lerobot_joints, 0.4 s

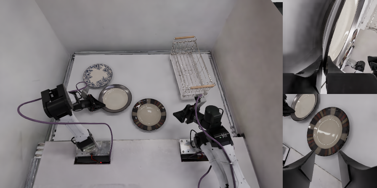R joints 14 8 20 -37 -25 24, 152 -183 181, 70 59 -40, 35 -77 -53, 45. L joints 26 109 40 -13 58 -9, 278 277 32, 43 -74 -52, 29 -43 86, 6. Camera -164 30 976, 48 -1 -87, -2 -100 0
{"right_j1.pos": 14.1, "right_j2.pos": 8.0, "right_j3.pos": 20.1, "right_j4.pos": -37.1, "right_j5.pos": -24.6, "right_j6.pos": 24.3, "right_grip.pos": 52, "left_j1.pos": 25.6, "left_j2.pos": 109.0, "left_j3.pos": 40.3, "left_j4.pos": -13.1, "left_j5.pos": 58.4, "left_j6.pos": -9.4, "left_grip.pos": 7}

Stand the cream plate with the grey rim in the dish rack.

{"right_j1.pos": 11.1, "right_j2.pos": 34.0, "right_j3.pos": 24.0, "right_j4.pos": -13.8, "right_j5.pos": -28.9, "right_j6.pos": 31.5, "right_grip.pos": 46, "left_j1.pos": 24.8, "left_j2.pos": 102.9, "left_j3.pos": 41.4, "left_j4.pos": -18.5, "left_j5.pos": 58.1, "left_j6.pos": -10.7, "left_grip.pos": 0}
